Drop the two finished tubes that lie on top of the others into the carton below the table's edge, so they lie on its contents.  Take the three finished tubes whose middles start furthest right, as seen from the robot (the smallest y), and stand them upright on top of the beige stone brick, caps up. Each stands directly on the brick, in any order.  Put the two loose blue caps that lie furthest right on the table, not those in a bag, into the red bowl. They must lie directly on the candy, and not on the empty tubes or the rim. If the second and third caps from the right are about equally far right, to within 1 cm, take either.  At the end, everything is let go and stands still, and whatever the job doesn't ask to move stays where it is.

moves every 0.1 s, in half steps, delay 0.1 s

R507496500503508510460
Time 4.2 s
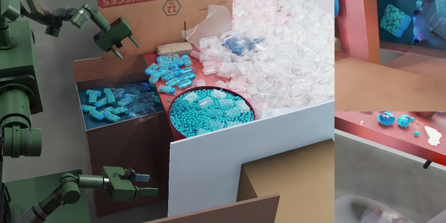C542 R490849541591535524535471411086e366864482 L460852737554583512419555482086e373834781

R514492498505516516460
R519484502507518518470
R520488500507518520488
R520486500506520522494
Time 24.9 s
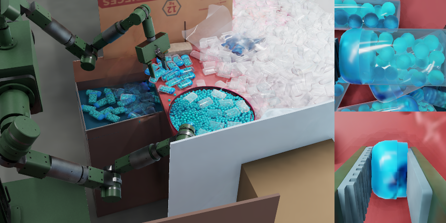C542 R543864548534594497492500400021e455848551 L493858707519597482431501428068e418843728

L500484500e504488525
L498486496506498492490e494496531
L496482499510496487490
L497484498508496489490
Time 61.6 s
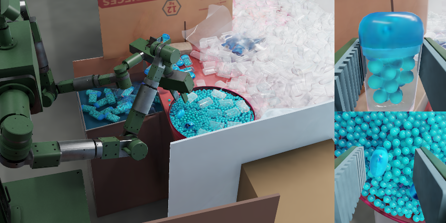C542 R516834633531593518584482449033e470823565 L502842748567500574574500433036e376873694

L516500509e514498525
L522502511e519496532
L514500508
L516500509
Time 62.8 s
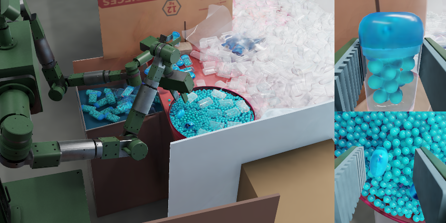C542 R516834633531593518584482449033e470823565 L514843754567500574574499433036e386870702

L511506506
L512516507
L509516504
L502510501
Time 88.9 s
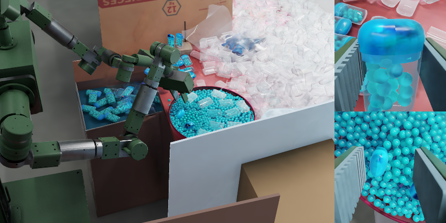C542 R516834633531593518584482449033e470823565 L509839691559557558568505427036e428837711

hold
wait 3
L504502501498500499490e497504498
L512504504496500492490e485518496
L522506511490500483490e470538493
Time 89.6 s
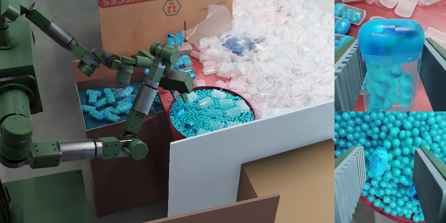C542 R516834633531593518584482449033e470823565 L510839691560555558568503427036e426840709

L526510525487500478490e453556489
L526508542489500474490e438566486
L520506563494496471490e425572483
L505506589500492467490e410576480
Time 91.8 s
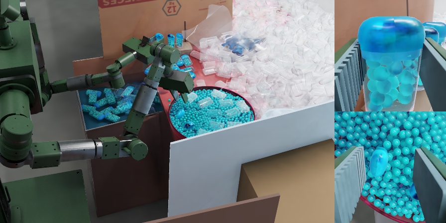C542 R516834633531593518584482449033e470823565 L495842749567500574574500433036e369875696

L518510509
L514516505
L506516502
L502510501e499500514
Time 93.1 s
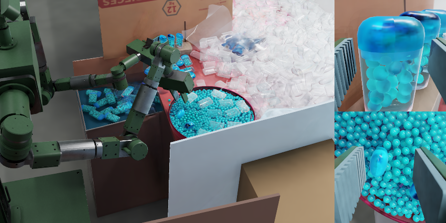C542 R516834633531593518584482449033e470823565 L498845750567500574574500433050e371875699

L485486484
L486486482
L486486485
L486484485
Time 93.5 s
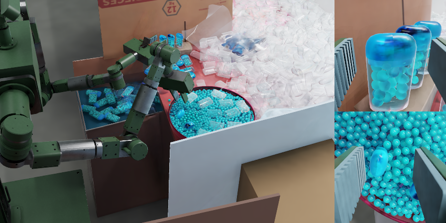C542 R516834633531593518584482449033e470823565 L495841747567500574574500433050e369875697

L486486485
L488486486e499500504
L486484485e500502507
L486484485
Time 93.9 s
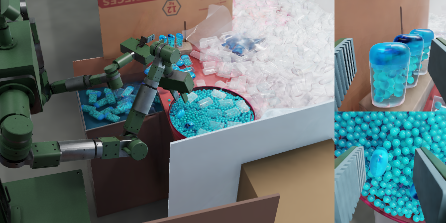C542 R516834633531593518584482449033e470823565 L492838743567500574574500433050e368875695

L486484485
L493492492
hold
hold
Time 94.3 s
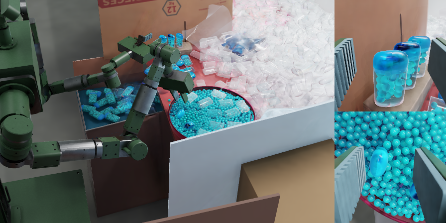C542 R516834633531593518584482449033e470823565 L490835741567499574574500433050e368875694

hold
hold
hold
hold
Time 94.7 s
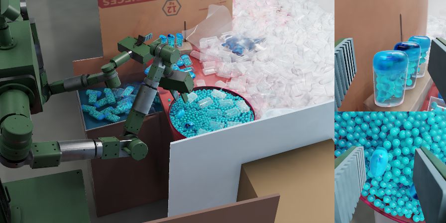C542 R516834633531593518584482449033e470823565 L490835741567499574574500433050e368875694

hold
hold
hold
hold
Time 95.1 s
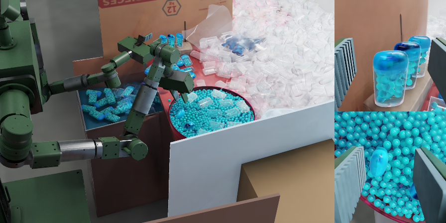C542 R516834633531593518584482449033e470823565 L490835741567499574574500433050e368875694

hold
hold
hold
hold
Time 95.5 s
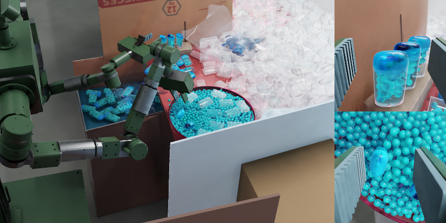C542 R516834633531593518584482449033e470823565 L490835741567499574574500433050e368875694

done
